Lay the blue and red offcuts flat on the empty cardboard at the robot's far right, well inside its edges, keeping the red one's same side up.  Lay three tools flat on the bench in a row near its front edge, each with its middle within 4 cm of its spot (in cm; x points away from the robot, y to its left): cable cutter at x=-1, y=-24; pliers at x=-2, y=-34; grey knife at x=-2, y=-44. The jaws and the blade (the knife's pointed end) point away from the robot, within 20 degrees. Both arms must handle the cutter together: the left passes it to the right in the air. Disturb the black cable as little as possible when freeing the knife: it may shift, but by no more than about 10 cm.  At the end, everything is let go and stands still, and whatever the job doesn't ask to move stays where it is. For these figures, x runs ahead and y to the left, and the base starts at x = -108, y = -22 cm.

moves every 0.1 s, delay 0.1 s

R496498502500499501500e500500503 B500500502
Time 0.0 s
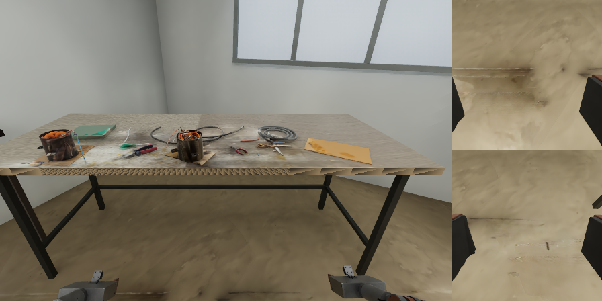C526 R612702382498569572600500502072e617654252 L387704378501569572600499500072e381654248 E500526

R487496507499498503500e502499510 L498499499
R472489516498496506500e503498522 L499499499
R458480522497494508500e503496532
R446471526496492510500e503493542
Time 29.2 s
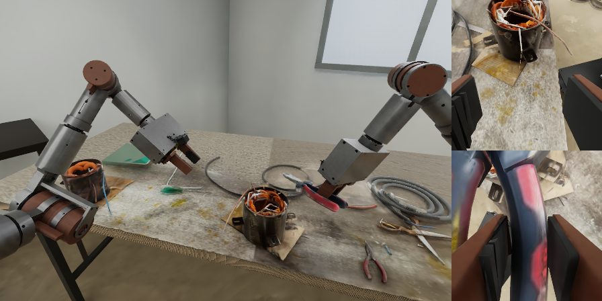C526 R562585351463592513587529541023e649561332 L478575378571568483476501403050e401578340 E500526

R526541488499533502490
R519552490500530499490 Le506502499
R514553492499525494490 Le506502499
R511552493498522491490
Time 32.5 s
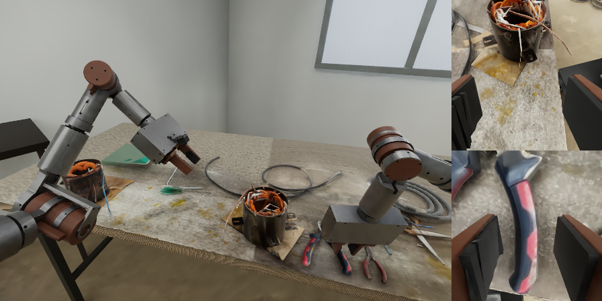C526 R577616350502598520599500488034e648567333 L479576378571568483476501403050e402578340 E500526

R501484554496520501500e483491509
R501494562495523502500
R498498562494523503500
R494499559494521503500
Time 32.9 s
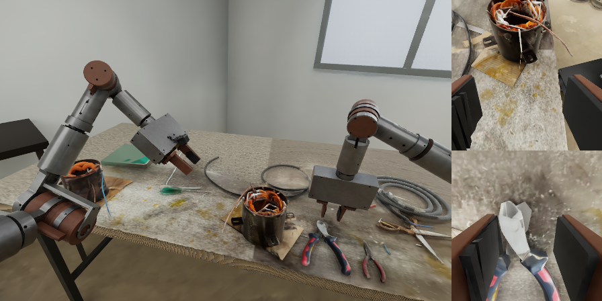C526 R576612377505599512590500456034e637564337 L479576378571568483476501403050e402578340 E500526

R482500551495516503500
R471501543495511503500
R463503533495505503500
R458504525496501503500
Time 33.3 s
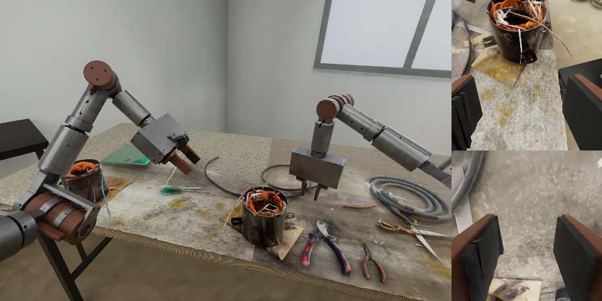C526 R566613397502600503581500441034e617562342 L479576378571568483476501403050e402578339 E500526

R468508516497500502500
R478511509
R489507504
R497501499
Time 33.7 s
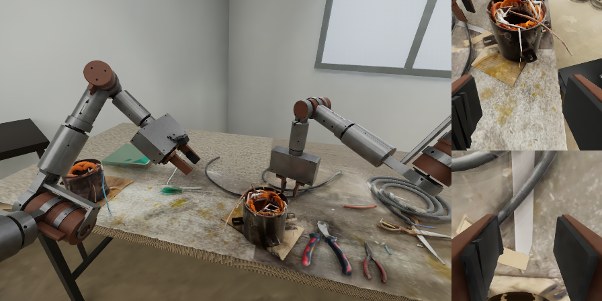C526 R554616401500600501581500441034e602560342 L478576378571568483476501403050e402578340 E500526

hold
hold
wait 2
R497506495500500501500
R494512490
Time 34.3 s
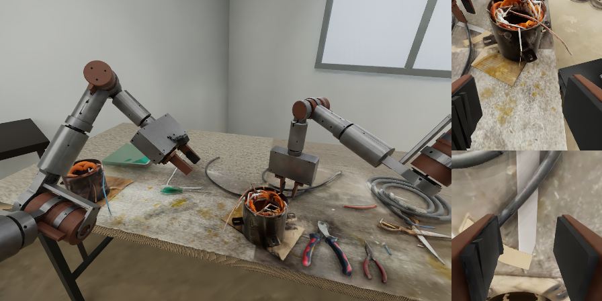C526 R554616401499600501581501441034e602561342 L479576378571568483476501403050e402578340 E500526

R494515488499499500500
R494516488
R498513494
R502509500500499500500
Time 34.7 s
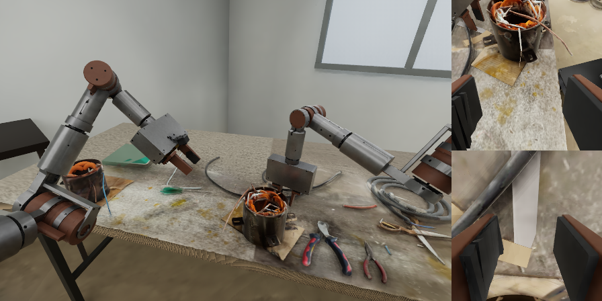C526 R552622396499600500582501442034e605565343 L479576378571568483476501403050e402578340 E500526

R502507502
R501507501
R500504500
hold
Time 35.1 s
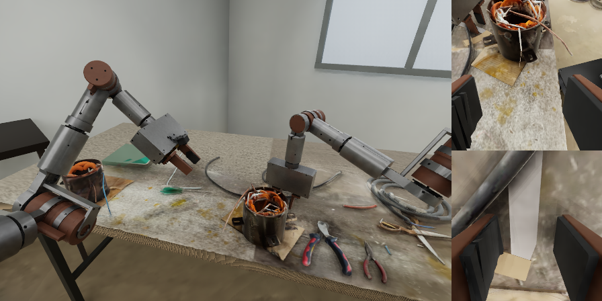C526 R552625397499600500582501443034e605567343 L479576378571568483476501403050e402578340 E500526

hold
hold
R500500500500500500466
R500500500500500500466
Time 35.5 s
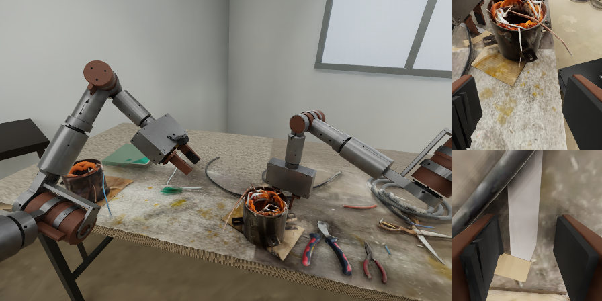C526 R552625397499600500582501443018e606567343 L479576378571568483476501403050e402578340 E500526

R500500500500500500482
R500500500500500500483
R500500500500500500482
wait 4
R505498496
R510496492499500501490
R515496489498500502490
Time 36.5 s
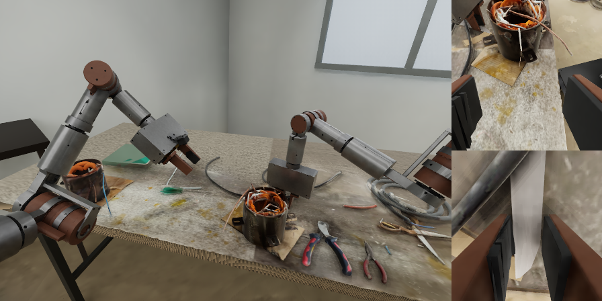C526 R554624395499600500582501443018e609567342 L479576378571568483476501403050e402578340 E500526

R518497487498500502490
R520493486497499502490
R521487484496497503490
R523474483497486502490
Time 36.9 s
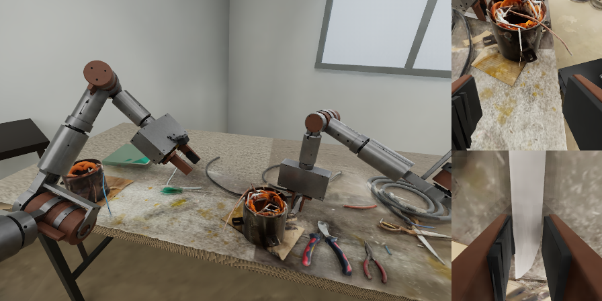C526 R562621388495600495583501445018e619568341 L479576378571568483476501403050e402578340 E500526

R524464483499475501490
R524477483501465500490
R526493481501458500490
R527499480501457500490
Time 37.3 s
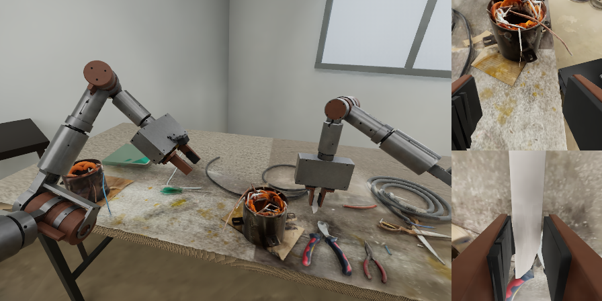C526 R573611380498600493600501496018e630564339 L479576378571568483476501403050e402578340 E500526

R527500480502457500490
R527500480502456500490
R527500480501456500490
R527500480501457501490
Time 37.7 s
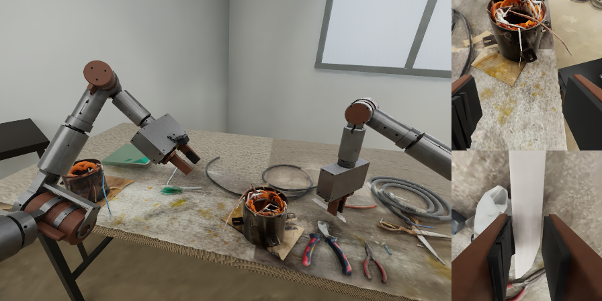C526 R584611372503600496579500562018e643564334 L479576378571568483476501403050e402578340 E500526

R526500480501457501490
R527500480501457501490
R526500480501457501490
R527500479501457501490
